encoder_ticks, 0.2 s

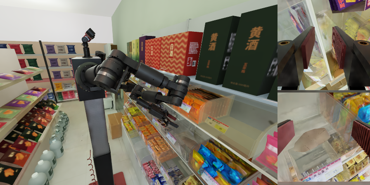R joints -37 60 11 -120 8 125 127, 460 -389 222, 75 -44 -49, -51 -86 0, 79. L joints 10 98 8 -97 -49 141 -48, 405 212 305, 77 55 -33, -47 14 -87, 26. Camera -44 -915 700, 35 87 -34, 93 -38 0
1625,2729,2170,683,2137,3471,3493,79,2164,3158,2137,945,1489,3652,1501,26

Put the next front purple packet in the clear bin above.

1625,2729,2170,683,2137,3471,3493,80,2215,3129,2117,963,1574,3597,1518,27
